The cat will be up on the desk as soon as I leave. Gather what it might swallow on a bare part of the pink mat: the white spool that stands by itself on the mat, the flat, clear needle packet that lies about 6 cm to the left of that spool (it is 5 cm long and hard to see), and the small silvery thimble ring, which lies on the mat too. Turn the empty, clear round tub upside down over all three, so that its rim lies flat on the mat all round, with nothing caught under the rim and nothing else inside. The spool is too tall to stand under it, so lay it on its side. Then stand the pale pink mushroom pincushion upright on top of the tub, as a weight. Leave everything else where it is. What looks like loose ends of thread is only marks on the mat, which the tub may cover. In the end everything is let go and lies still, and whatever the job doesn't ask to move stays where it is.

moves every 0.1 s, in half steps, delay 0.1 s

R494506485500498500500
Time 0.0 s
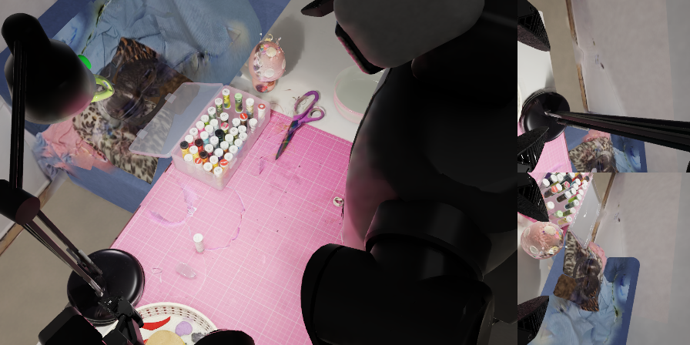C559 R521686471419558505507501600093e596679393 L432686296437557553565501576092e544677254

R489510469499496503500
R479522441500492504495e530500457
R471530420499490505495e541498443
R468542396498486504492
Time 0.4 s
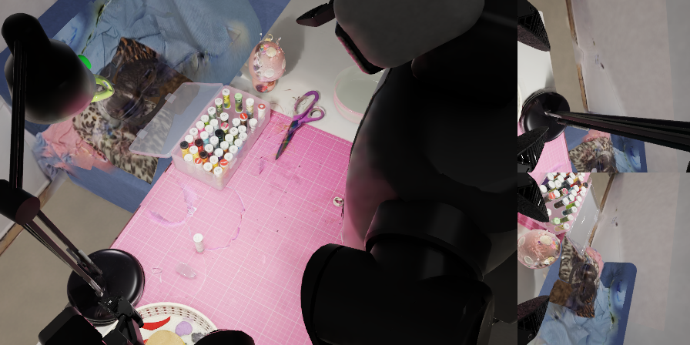C559 R517689461417556501503501600090e600679387 L432686296437557553565501576092e544677254

R463542387499484505494
R460542382497484506492e578474447
R465546381496484505494
R465548379498482504492
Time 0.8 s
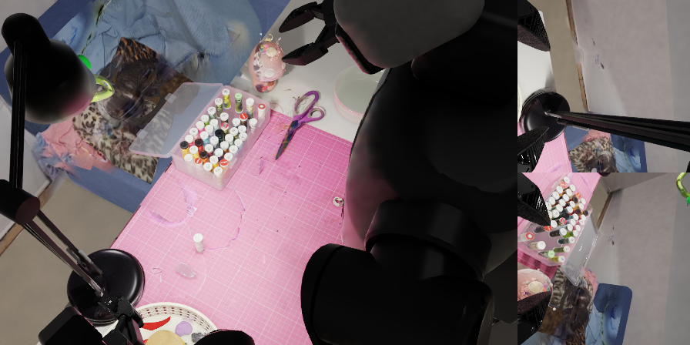C559 R508698439415552492492502600082e610675375 L432686296437557553565501576092e544677254

R464546380497482506494e554470470
R464546380497482506492e546474475
R465550381496484505494
R464548380496484505492
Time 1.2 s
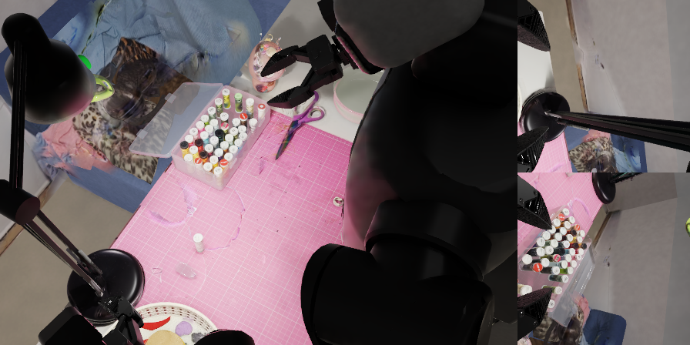C559 R500706415414547482480501598074e619671369 L432686296437557553565501576092e544677254

R462546381496484505495e523486500
R462544381497484506492e523490515
R463546378497482506494
R463548378496484505492
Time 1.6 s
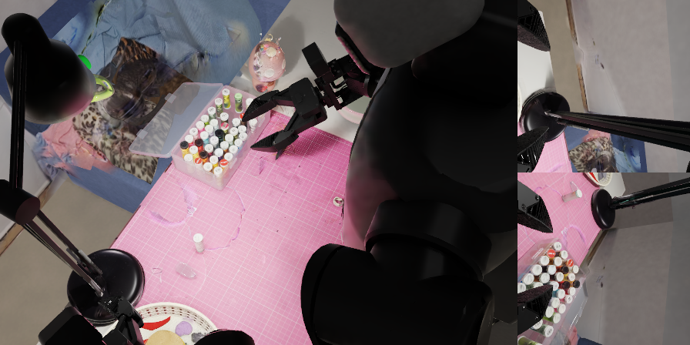C559 R493713395413543474471501596067e621669369 L432686296437557553565501576092e544677254

R461544384497484506494e493508523
R458540383497484506492e488512535
R463544382499482505494
R463536390497484506493
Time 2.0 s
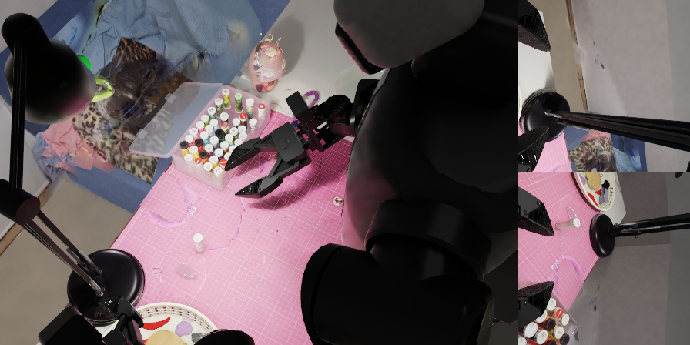C559 R484723369415538463460500592058e618671372 L432686296437557553565501576092e544677254

R466536404497486506495e466520525
R474524432499490505500e476516538
R486518453501492502500
R490506476
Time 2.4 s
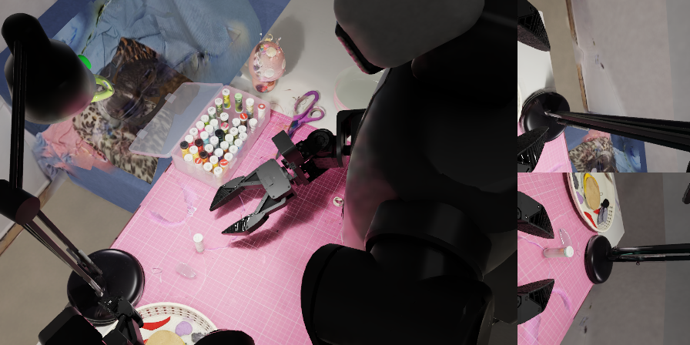C559 R479729354417535456453500588054e614674375 L432686296437557553565501576092e544677254

R495502491e496502514
Re499502514
hold
hold
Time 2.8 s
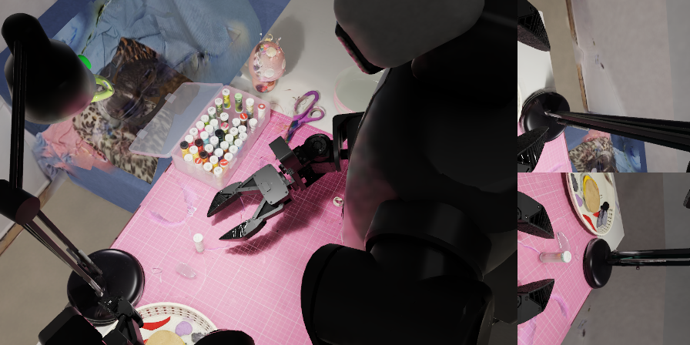C559 R478729353417534456453500588054e612675377 L432686296437557553565501576092e544677254

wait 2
R482516490
R466532478
R456534473e450520525
R456534473e446518534
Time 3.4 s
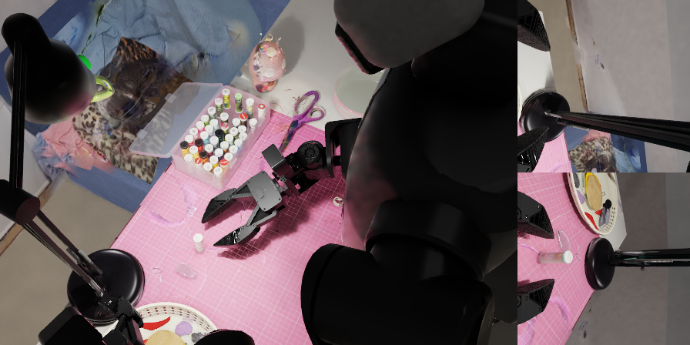C559 R473734350417535457454500589054e607677378 L432686296437557553565501576092e544677254

R475520482
R492504491
hold
hold
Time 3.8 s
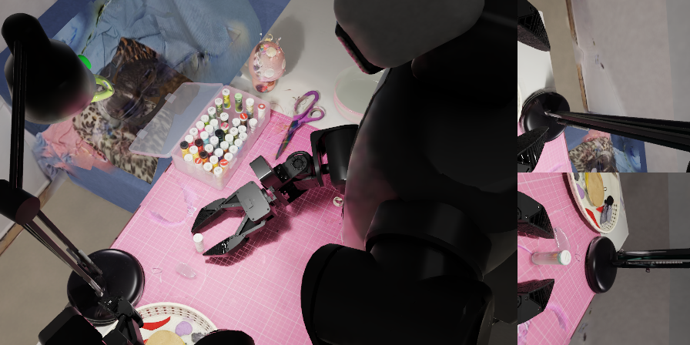C559 R470737348417535456453500588054e602678381 L432686296437557553565501576092e544677254

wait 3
R500500500500500500460
R500500500500500500460
R500500500500500500465
R500500500500500500483
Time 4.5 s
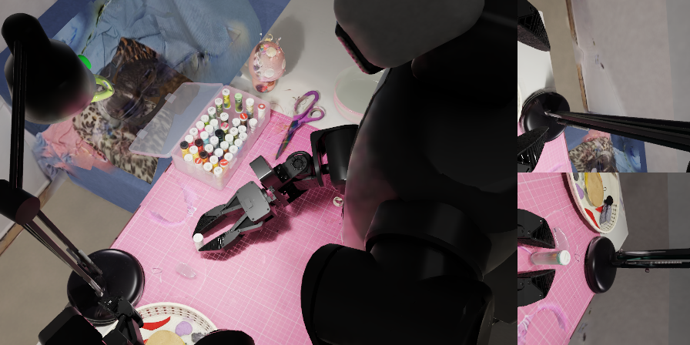C559 R470737348417535456453500588017e603678381 L432686296437557553565501576092e544677254

R500500500500500500494
R500500500500500500494
R500500500500500500494
R517480509502498496504
R531458517505494492500
R565468536512490486500e561476559
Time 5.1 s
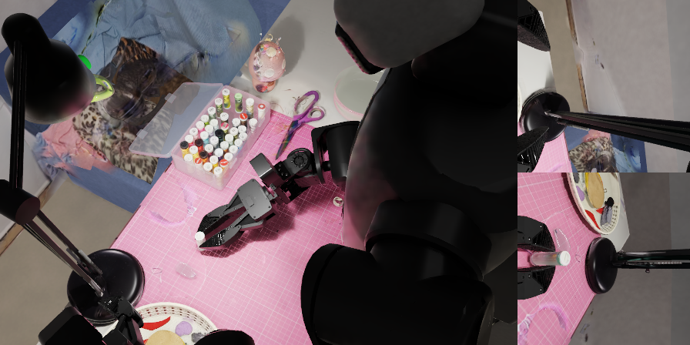C559 R473733349419538455451500587017e607677384 L432686296437557553565501576092e544677254

R593492552518486480500e567466574
R609504554522482478500
R606502553522484478500
R605502556521484476500
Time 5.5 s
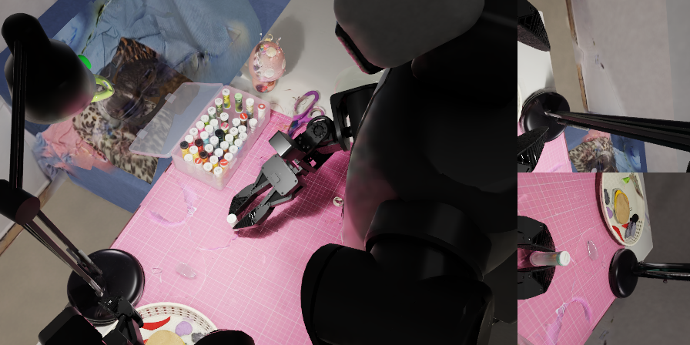C559 R493734360432557454442497581017e619669397 L432686296437557553565501576092e544677254

R605502556519484477500
R604502557522484478500
R607504555521484476500
R604502554521484476500
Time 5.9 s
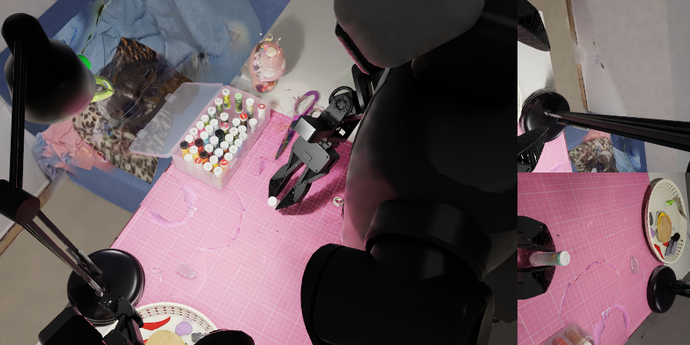C559 R515735372449574456432497573017e628659408 L432686296437557553565501576092e544677254

R606504558521484476500e534440542
R604502554519484477500e531440537
R604504554521484476500
R561512524514488485500
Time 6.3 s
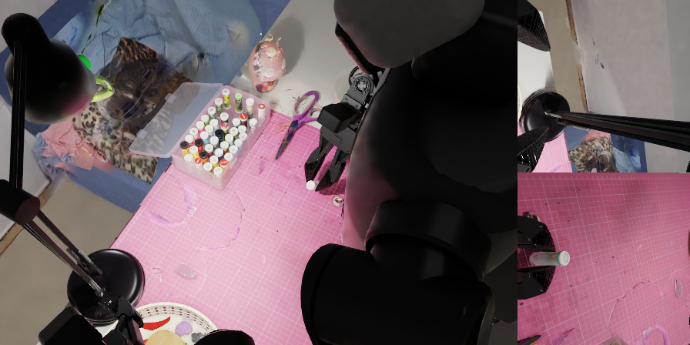C559 R536736384468587463424499565017e633649416 L432686296437557553565501576092e544677254

R518518494505494492500
R494522478
R482522478
R485524479
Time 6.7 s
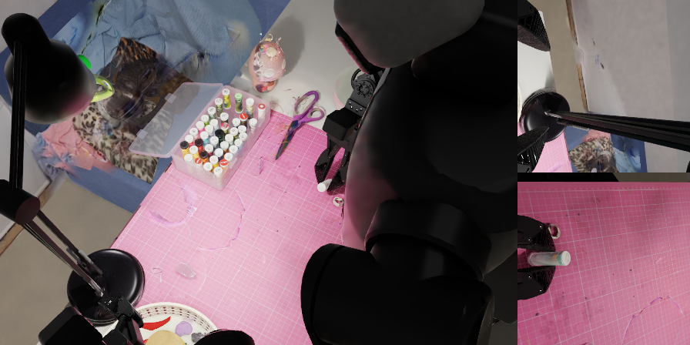C559 R537740381471589464422500562017e631649419 L432686296437557553565501576092e544677254

R486522480
R493514488
R498504497
R503502501
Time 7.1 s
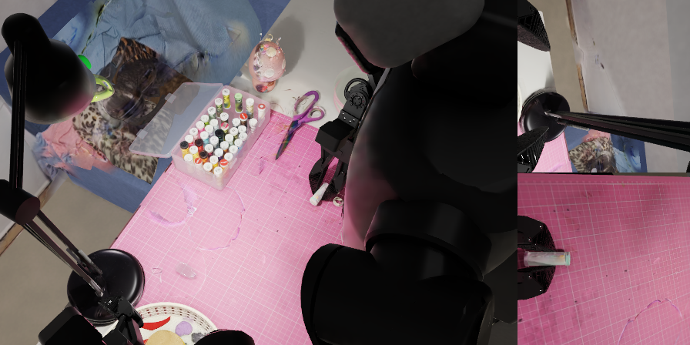C559 R535742378471589464422500562017e629652417 L432686296437557553565501576092e544677254

hold
R503502501502500499514 L513514511501498502500
R503502501502500499514 L526526520503498505500
R508472509500500500511 L552552541508498505500
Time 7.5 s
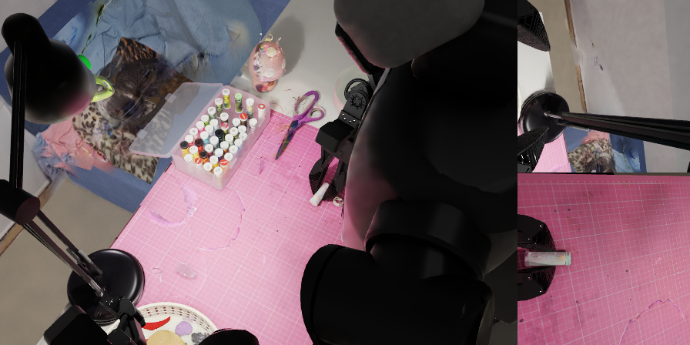C559 R535743379472589465422500562025e630651418 L434688297435555552564503577092e552675255

R518444522500500500505 L566570552509494507500e634442486
R527438545507478500500 L581586559509494504500
R534446561514458501500 L588594555506496503500
R529466573522444501500 L591594563509496504500e576430467
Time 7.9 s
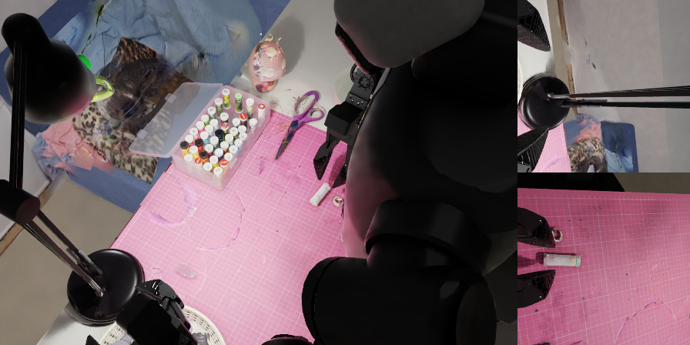C559 R540732386477590464414497550029e630641427 L446700308428546552560504580092e573665254

R529484569522438498500 L592594564511498503500e550446475
R527492573522438498505 L591594567509498504495
R527492573523438500505e460430554 L587592565509496507495
R529492573525438499506e469442537 L584588564510496506494e501500502
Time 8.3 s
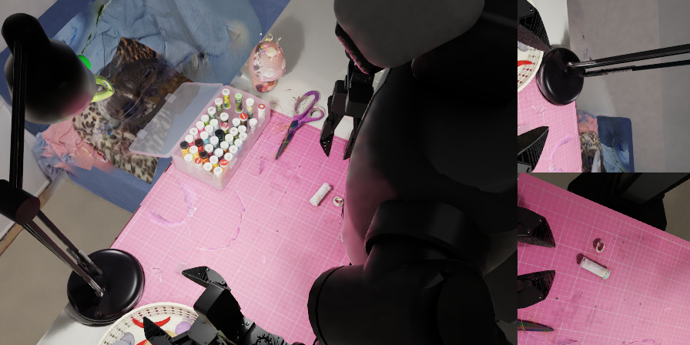C559 R544728398490595470401493511031e624627440 L459714318423538552557503582091e582657252

R528492572522438498500 L582586560509496504500e486514499
R526492571522438498500 L563566551506500503500
R525492574523438500500 L547548540504500502500
R525490569522438501500 L520522518e474514483
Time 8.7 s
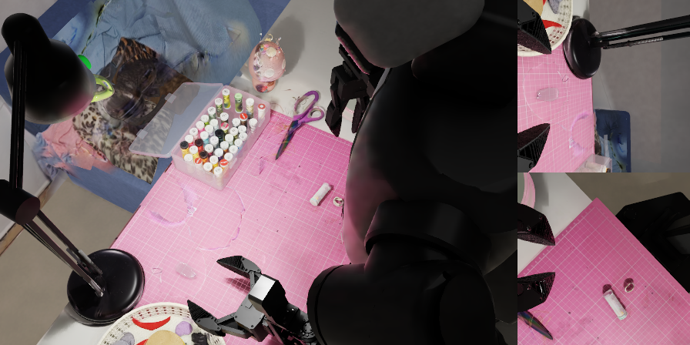C559 R551726413502599485410496458036e620618445 L473729329420531551554501584086e580659252

R524490572521440499500 L508510509e469510463
R522490568521442499506 L502500508
R519490568522444501506 L504502507
R513492550516458500505 Le472504468
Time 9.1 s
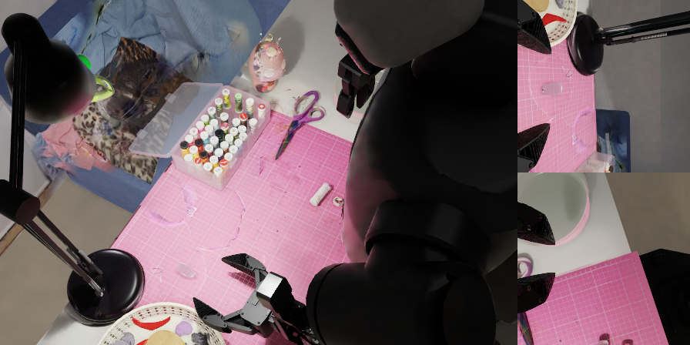C559 R556724427505600502437505422040e620617445 L474730330420531551554501584086e576660249

R509494534512472500500 Le461506458
R504498519505484501500 L504500507
R500500504
hold
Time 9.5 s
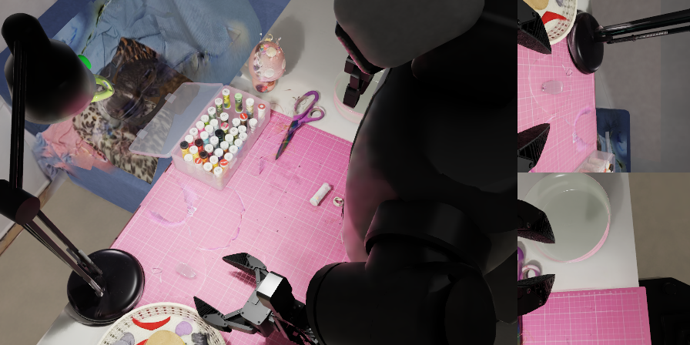C559 R557723431504600507447508415041e621617445 L474730331420531552555500584086e573661245

L500500496
hold
hold
hold
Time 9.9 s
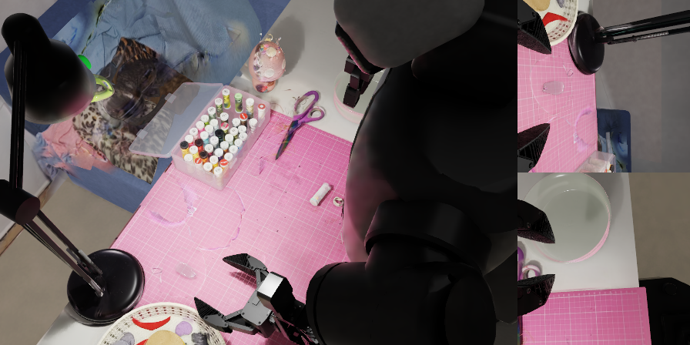C559 R557723431504600507448508415041e621617445 L475731330420531551554501584086e572661245

hold
hold
hold
L491504505492500486487
L483506510484500472487
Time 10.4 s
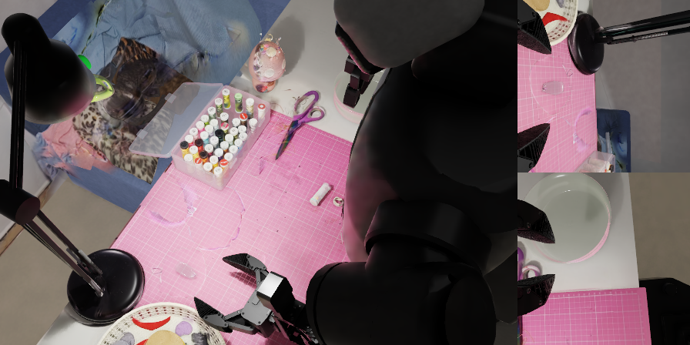C559 R557723431504600507448508415041e621617445 L475733331422537550554501584085e571661244

L469492518476500463470e463516485
L463494520471500455476e432546508
L457502533476504463475
L451518536481502472485e416570559
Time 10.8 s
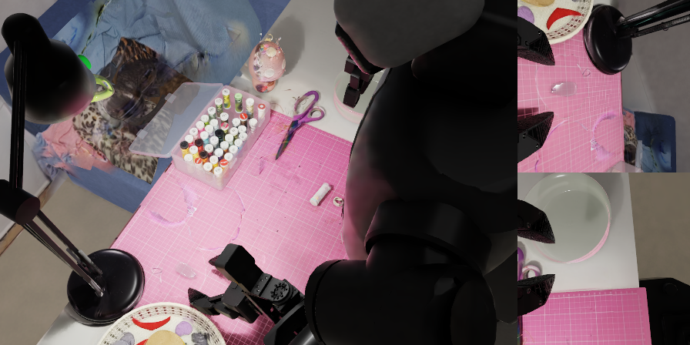C559 R557723431504600507447508415041e621617445 L471737334438567541555500583054e564666246

L448526526492498491492e429548537
L457536518
L487532505
L498510504
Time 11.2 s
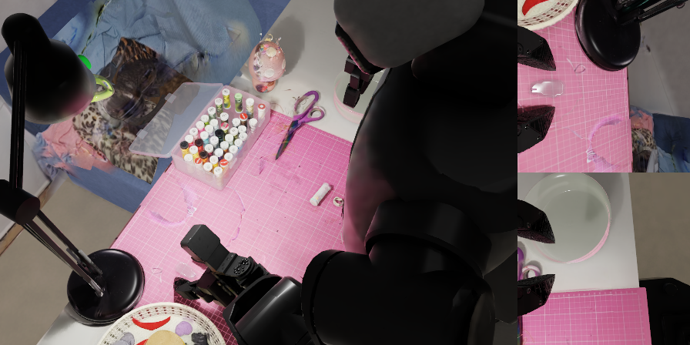C559 R557723431504600507447508415041e621617445 L463742337440571538554501584047e554674252

hold
hold
hold
hold
L499502498500500500467
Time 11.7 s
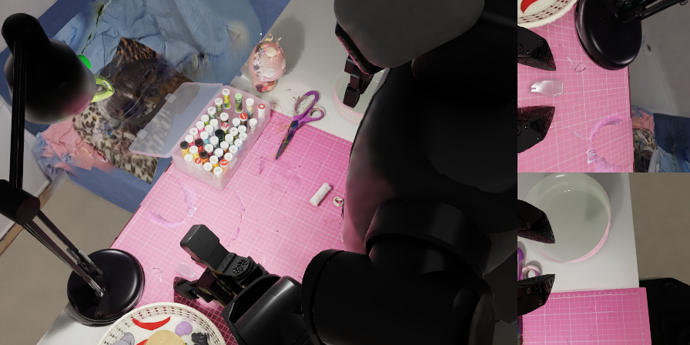C559 R557723431504600507448508415041e621617445 L463742338440571538554501584047e554674252

L499502498500500500467
L499500498500500500474
L499500498500500500488
L500500500500500500489
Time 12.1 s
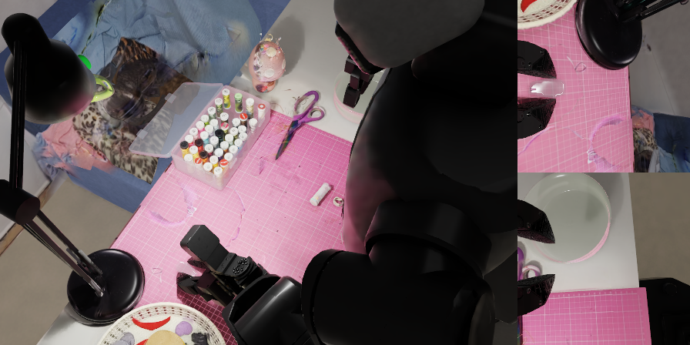C559 R557723431504600507448508415041e621617445 L463742338440571538555500584025e553674251

L500500500500500500489
L500466500
L503434501500502500490
L535436532503530501490
L570458559502556499490e432486433
L592484569498568501490e408486431
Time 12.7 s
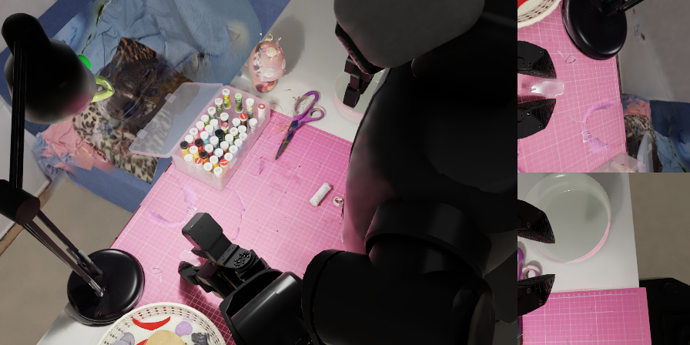C559 R557723431504600507448508415041e621617445 L468733342447571547566500575025e550673248

L592492573499572503490
L598500572500574500490
L593500570499572503490
L593502570499572503490
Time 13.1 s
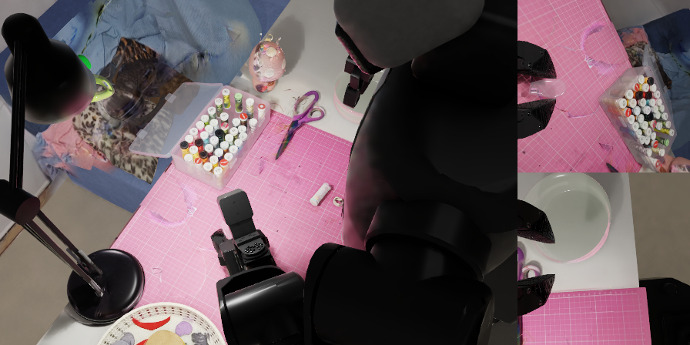C559 R557723431504600507448508415041e621617445 L488731357477571567594499533025e529670239

L598502572498574501490
L593502570499572503490
L593502570501572502490e411506574
L595502569501572502490
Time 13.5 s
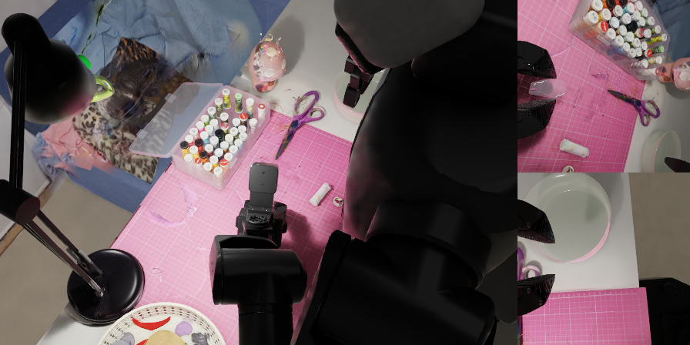C559 R557723431504600507448508415041e621617445 L510731373519571568597500474025e506670249

L595500574501572502490
L574522558499556503490
L551544542499540503490
L528558516498520501490
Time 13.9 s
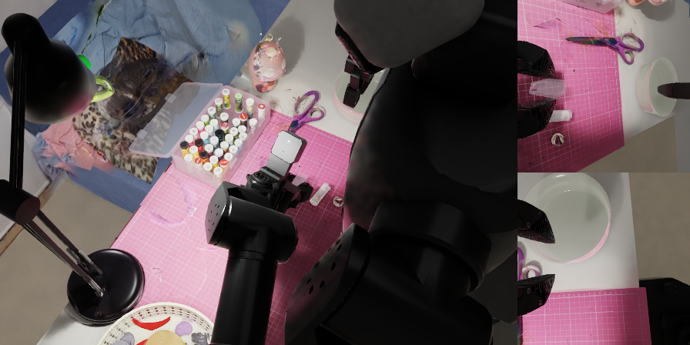C559 R557723431504600507448508415041e621617445 L526735385544570556578500437025e495671265

L508556505
L501536497
L503512498
hold
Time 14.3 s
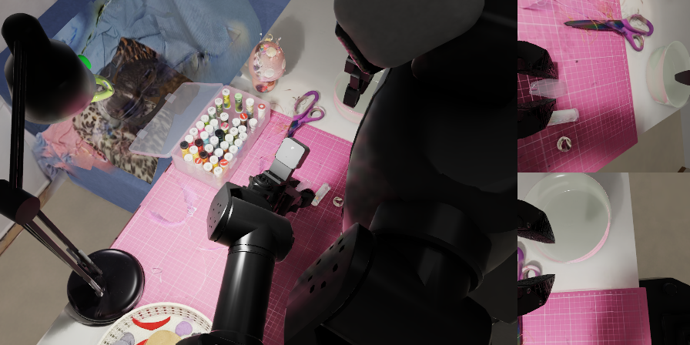C559 R557723431504600507448508415041e621617445 L527742386545571554577501436025e495672269

hold
R500520500 L503500501500500500514
R500540500 L503500501500500500512
R504550502 L493474488500500500509
